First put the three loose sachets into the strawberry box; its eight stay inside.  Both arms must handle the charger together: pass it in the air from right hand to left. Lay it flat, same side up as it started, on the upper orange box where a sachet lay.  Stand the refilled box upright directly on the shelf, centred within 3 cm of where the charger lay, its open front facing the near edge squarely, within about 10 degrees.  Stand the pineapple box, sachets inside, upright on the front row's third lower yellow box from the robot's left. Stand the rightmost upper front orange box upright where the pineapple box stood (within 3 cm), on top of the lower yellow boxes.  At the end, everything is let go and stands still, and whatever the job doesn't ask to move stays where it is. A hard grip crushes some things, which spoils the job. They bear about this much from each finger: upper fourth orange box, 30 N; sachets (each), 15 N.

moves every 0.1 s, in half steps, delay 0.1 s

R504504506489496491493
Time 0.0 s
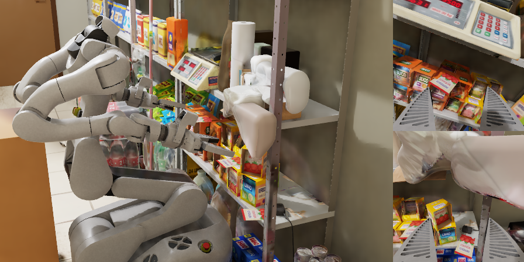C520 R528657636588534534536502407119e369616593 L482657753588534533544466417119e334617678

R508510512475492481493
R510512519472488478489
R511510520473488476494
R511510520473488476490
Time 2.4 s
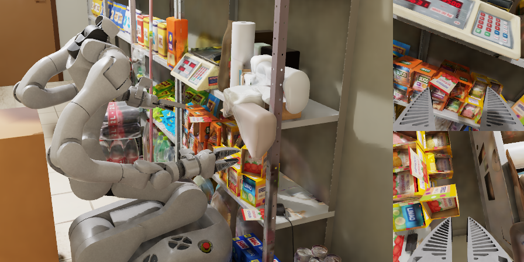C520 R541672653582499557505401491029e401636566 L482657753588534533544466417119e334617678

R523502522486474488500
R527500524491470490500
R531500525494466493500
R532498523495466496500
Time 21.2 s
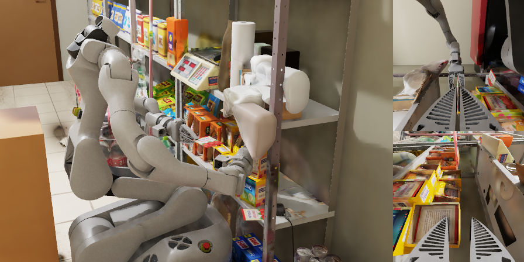C520 R554673670529504596503400503048e459640561 L501675696556500417500600500004e385629770

R508500512
R507500509
R507502509
R506502511
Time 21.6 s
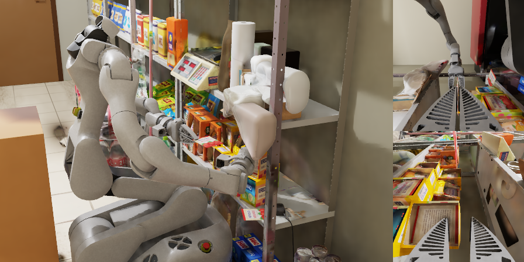C520 R556672672529503596503400503048e461641563 L501675696556500417500600500004e385629770

R506502511
R501502507
R499504504
R497504501
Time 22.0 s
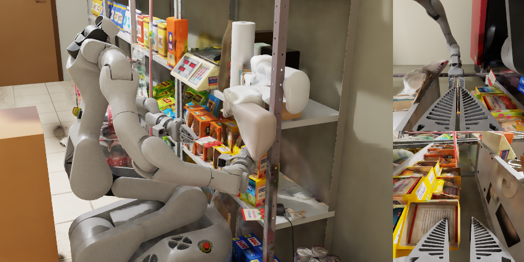C520 R557672673529503596503400502048e462641564 L501675696556500417500600500004e385629770

R497504501
R497504501
R497504503
R497502501
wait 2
R478502478
R460502456
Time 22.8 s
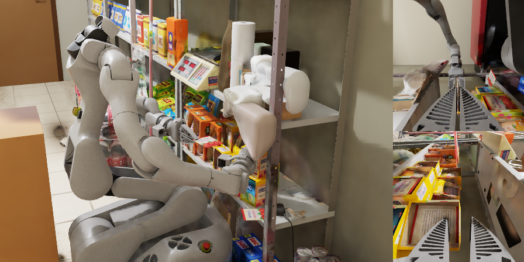C520 R555672672528503596503400502048e460640562 L501675696556500417500600500004e385629770

R452508442
R441512464497492501492
R431512485498482499492
R431506511501474498500
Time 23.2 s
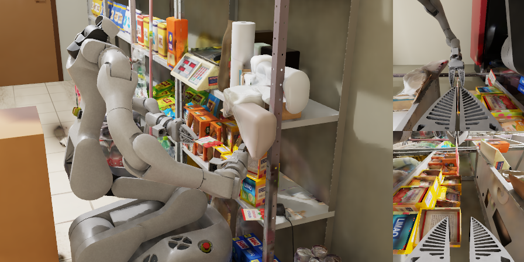C520 R543672665522503597502400502040e457637557 L501675696556500417500600500004e385629770

R435508528503470499500
R466494525503480497500
R472488526503480497490
R460496529503476497490
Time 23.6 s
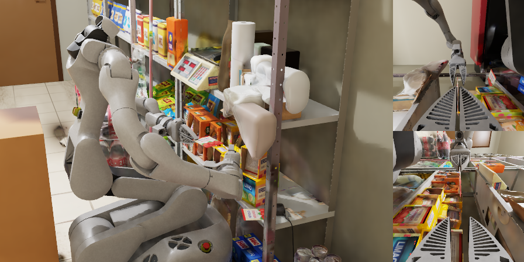C520 R532675670507502600501400502037e461637559 L501675696556500417500600500004e385629770

R469492529503480497495
R489490517503490497500
R488492513503490497500
R481498514501488498500
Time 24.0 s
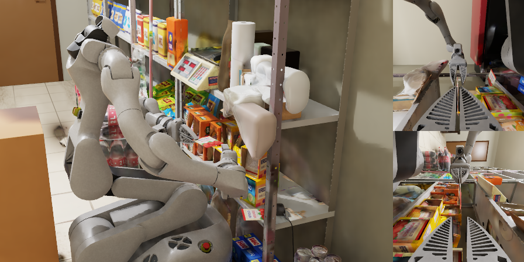C520 R525675674493500600500400500029e467639564 L501675696556500417500600500004e385629770

R483494515503490499500
R487494512503492499500
R490498509501494498500
R493498508501496498500
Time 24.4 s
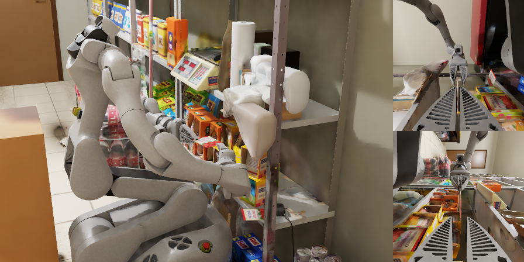C520 R522674676487499599499400499029e470639566 L501675696556500417500600500004e385629770

R491498507500494500500
R491498507
R495496507503496499500
R493498506503496499500e513492499
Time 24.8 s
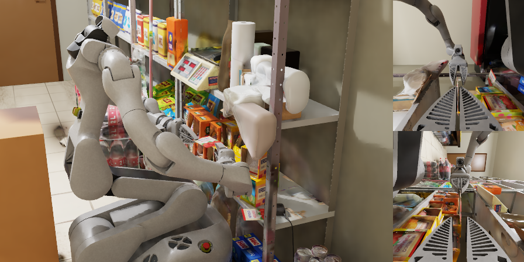C520 R519675678483499599499400499029e471639567 L501675696556500417500600500004e385629770

R500498504e512490496
R513494499
R509494499
R504498500
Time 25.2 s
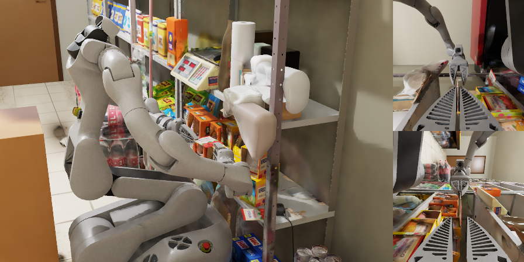C520 R519675678481499598499400498029e472639567 L501675696556500417500600500004e385629770

R504498500
hold
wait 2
R499500519
R497500535
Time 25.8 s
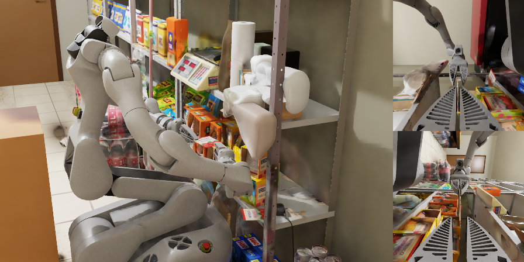C520 R519675679482499598499400499029e472639568 L501675696556500417500600500004e385629770

R495496545
R494494547
R497492529501498498477
R502492512501500498477
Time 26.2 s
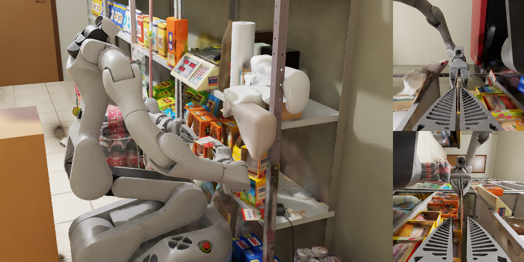C520 R518675687482499598499400499013e472641570 L501675696556500417500600500004e385629770

R501496503500500500494
hold
hold
hold
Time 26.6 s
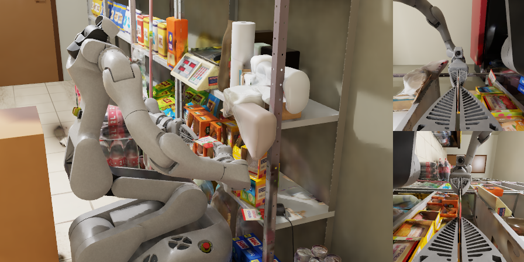C520 R518675687482499598498400499004e472641570 L501675696556500417500600500004e386629770

L498500499500502500527
L498500499500502500527
R510498496 L488502519500500500514
R522498489 L474504537
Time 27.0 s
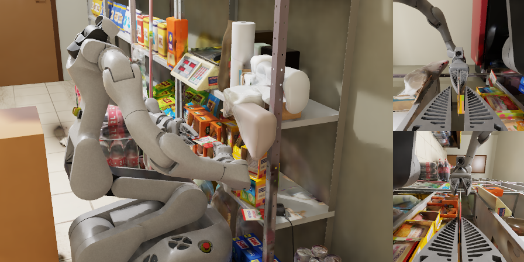C520 R519674687482498598499400498004e471640568 L500674697556499417501600499029e386628771

R521506463494514493500 L468506547e492466520
R513510441492526488500 L466506547e494464521
R498528424487530488500 L481506531
R490536423484532491500e410430397 L494508510
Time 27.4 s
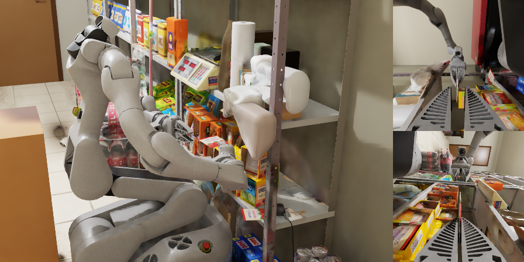C520 R524672679494501600492400501004e466637561 L495674704556499417501600499029e384624774

R485530451488520497500e444448435 L499504502
R482534454488518497500
R501518444489528489500
R491528442487534490500
